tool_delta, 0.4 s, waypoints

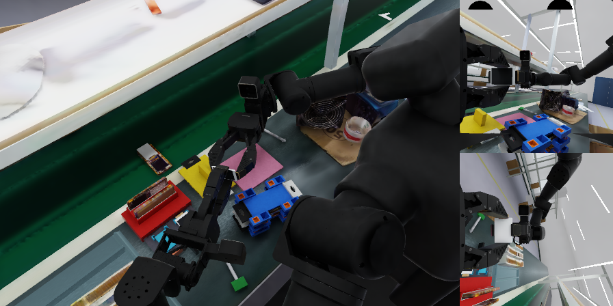R -8 676 508, -34 5 -94, -92 17 34, 57. L -11 675 497, 32 -6 95, 18 98 0, 41. Camera 862, 0 77 64, 100 0 0

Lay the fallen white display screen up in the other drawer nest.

R500500500500500500497 L500500500500500500495
